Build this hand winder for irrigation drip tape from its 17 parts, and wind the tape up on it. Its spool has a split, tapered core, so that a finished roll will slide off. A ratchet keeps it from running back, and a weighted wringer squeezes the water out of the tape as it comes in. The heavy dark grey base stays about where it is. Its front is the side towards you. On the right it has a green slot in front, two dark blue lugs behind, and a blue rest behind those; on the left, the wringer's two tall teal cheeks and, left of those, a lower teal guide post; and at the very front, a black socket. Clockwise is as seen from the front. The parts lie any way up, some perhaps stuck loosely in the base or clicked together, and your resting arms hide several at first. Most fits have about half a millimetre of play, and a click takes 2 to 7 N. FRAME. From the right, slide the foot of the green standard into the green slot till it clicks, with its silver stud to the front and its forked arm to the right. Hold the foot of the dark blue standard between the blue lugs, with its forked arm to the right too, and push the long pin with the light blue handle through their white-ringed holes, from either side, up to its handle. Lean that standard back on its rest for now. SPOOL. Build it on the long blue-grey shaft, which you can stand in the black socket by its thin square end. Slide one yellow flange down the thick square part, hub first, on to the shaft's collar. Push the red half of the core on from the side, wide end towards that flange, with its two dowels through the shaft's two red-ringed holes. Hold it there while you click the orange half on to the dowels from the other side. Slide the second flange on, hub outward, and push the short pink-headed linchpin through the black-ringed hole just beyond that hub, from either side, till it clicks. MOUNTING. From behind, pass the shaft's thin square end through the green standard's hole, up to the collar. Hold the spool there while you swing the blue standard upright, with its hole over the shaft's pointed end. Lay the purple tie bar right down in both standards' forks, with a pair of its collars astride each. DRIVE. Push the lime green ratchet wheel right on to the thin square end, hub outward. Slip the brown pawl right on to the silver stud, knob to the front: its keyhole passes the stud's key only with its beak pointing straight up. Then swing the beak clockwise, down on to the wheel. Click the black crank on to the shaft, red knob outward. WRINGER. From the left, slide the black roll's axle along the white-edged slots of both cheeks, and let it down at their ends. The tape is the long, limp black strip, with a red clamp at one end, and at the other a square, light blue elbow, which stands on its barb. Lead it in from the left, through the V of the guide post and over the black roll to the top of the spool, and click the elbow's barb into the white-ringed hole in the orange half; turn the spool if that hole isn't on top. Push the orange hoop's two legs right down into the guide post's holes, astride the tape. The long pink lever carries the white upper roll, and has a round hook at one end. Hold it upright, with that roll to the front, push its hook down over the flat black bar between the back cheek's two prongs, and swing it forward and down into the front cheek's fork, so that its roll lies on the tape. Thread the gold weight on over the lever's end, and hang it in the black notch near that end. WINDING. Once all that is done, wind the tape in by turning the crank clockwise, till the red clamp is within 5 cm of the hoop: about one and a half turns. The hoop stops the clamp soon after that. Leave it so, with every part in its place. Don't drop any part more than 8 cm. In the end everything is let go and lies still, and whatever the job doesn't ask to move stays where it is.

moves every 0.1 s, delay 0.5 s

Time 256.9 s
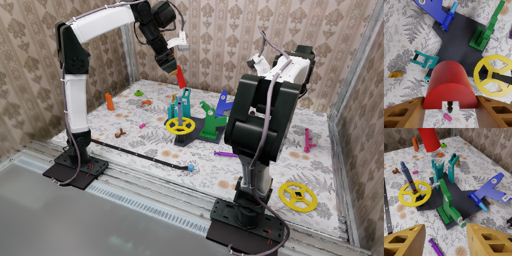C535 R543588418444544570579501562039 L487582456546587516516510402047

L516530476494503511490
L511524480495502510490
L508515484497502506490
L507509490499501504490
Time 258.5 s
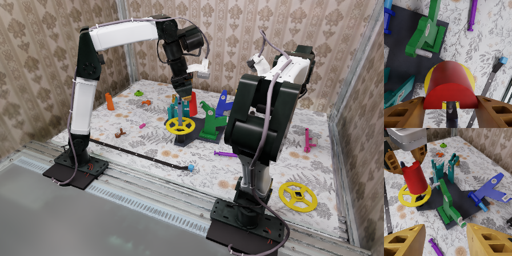C535 R543588418444544570579501562039 L500597432531595498499498400047

L504502502503500496490
L503501501503500497490
L502500501503500497490
L502499501502500497490
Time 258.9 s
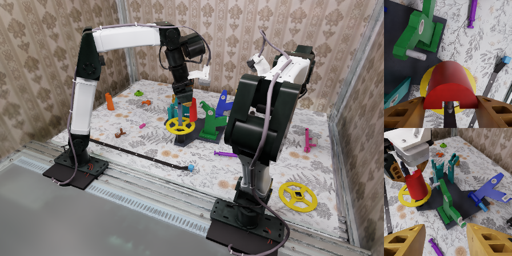C535 R543588418444544570579501562039 L500603432529596497499497400047

L500500501502500498490
L499500501
L499500501
L499497501
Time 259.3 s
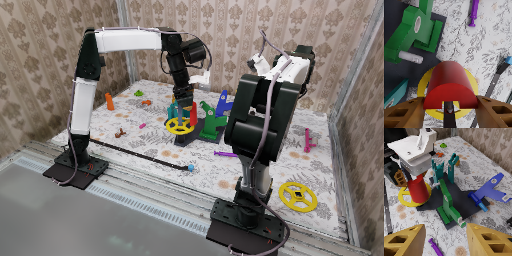C535 R543588418444544570579501562039 L501606432528596497499497400047

L501492501502500497490
L501490502502500496490
L501490502502500497490
L501490501502500497490
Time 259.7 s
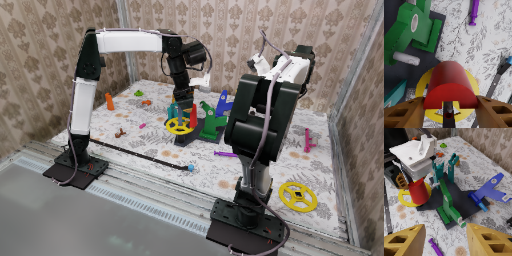C535 R543588418444544570579501562039 L501609432527596496499496400047

L501490501502500497490
L501490501502500497490
L501490501502500497490
L501492501502500497490
L501495500
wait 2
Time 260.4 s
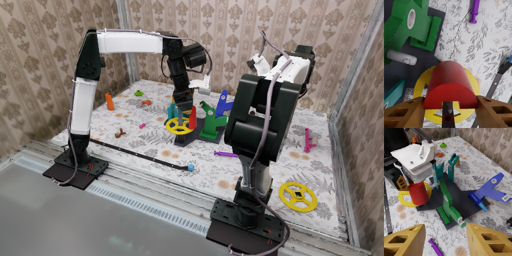C535 R543588418444544571579501562039 L500610432526596496499496400047

L500503500
L500503500
L499503500
L499503500
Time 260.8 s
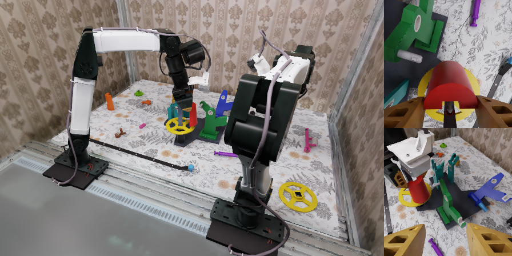C535 R543588418444544571579501562039 L500607432529596498499498400047

L499503500
L499503500
L499503500
L499503500
L499502500
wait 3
L500501501500500499490
L501500501
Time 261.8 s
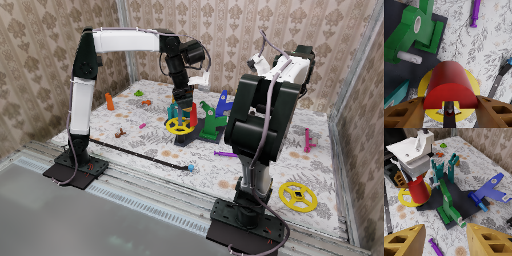C535 R543588418444544571579501562039 L501607432529596498498499400047

L500502502
L500501502
L498504502
L496505501500500500490
L496503501
L498499501
L498498501
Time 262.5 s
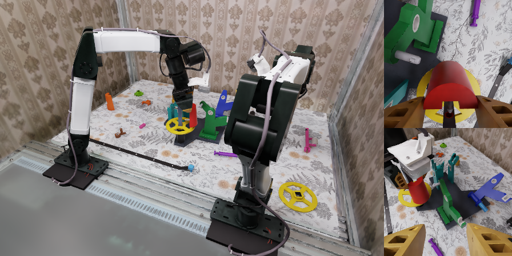C535 R543588418444544571579501562039 L501608432529596498498499400047

L498498501
L498498501
L498498501
L498498501
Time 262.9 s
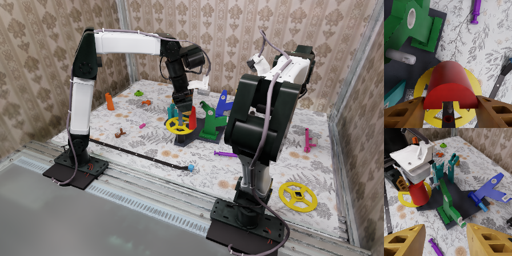C535 R543588418444544571579501562039 L500611431528596498498498400047

L498498501
L498498500
hold
hold
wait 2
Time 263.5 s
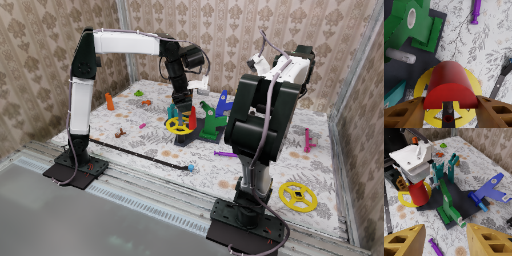C535 R543588418444544571579501562039 L500611431529596498498498400047

hold
hold
hold
hold
L499500502499501502490
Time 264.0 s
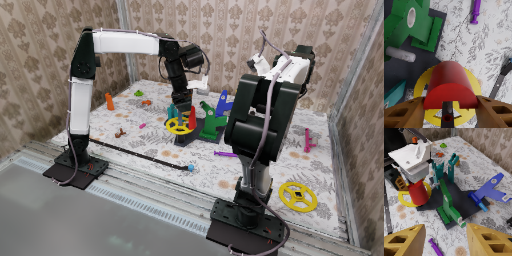C535 R543588418444544571579501562039 L500611431529596498498499400047

L499499503499502502490
L499497502
L501494501500502500490
L501495499
L499497499
L498497499
L497497499
L496499499499500501490
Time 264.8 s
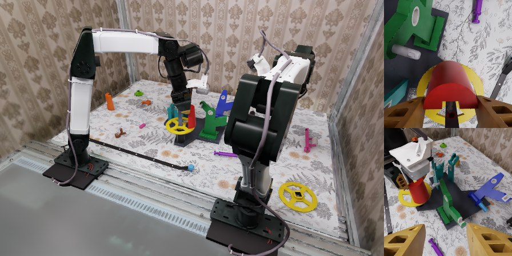C535 R543588418444544571579501562039 L499610432529596499498499400047

L494502498498500502490
L494503498498500503490
L495504497498500503490
L496503497498500502490
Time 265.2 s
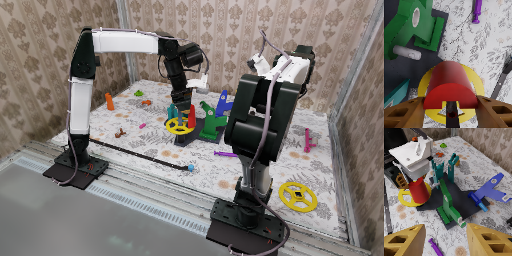C535 R543588418444544571579501562039 L499610433529596499497499400047

L496503497
L496503497498500502490
L496503497498501502490
L497502497
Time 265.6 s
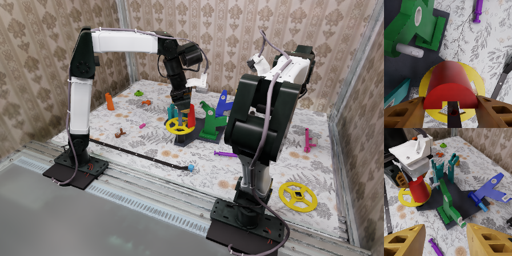C535 R543588418444544571579501562039 L499610433530595499497500400047

L497501497
L498501497
L499501498
L499501498
L499501498
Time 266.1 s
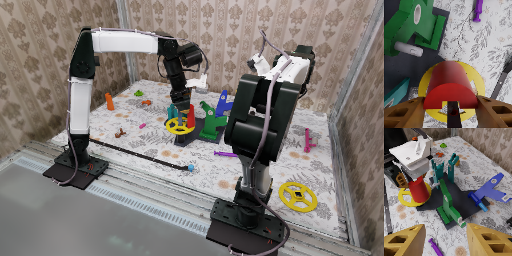C535 R543588418444544571579501562039 L498610433529596499497499400047

hold
hold
hold
hold
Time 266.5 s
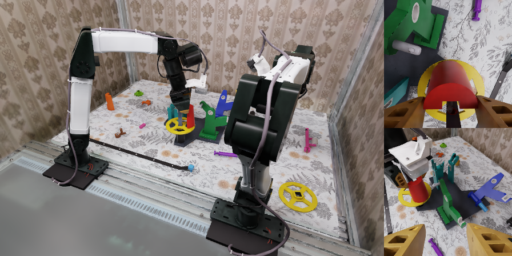C535 R543588418444544571579501562039 L498610433529596498497499400047

hold
L498499501501499500490
L495498501
L494497501501498500490
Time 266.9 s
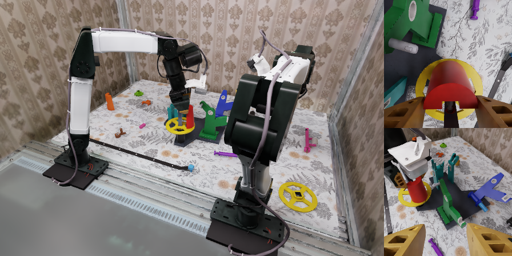C535 R543588418444544571579501562039 L498610432528596497497498400047

L495496502
L495497502502498499490
L494497502
L493497502
L493497502
L492497502
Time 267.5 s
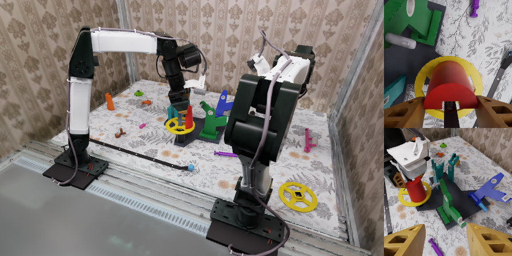C535 R543588418444544571579501562039 L496610432527596497497497400047

L492497502
L492497502
L492499502
L491500501501499501490
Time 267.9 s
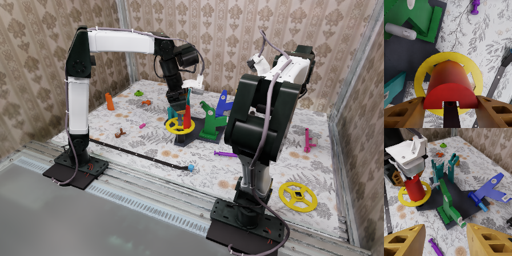C535 R543588418444544571579501562039 L495610432528596497498498400047

L491501502501499502490
L494501502
L493502502
L491502502501499503490
